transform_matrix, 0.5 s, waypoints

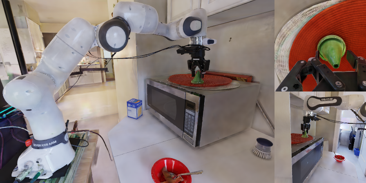R 762 183 358, 10 3 -99, -24 97 0, 62. Camera 301 -510 491, 13 95 -27, 99 -15 -4
matrix: -0.966 -0.237 0.104 0.762 -0.235 0.972 0.026 0.183 -0.107 0.001 -0.994 0.358; gripper: 0.062

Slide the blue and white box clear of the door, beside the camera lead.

matrix: -0.963 -0.249 0.101 0.716 -0.247 0.968 0.030 0.178 -0.106 0.004 -0.994 0.392; gripper: 0.044
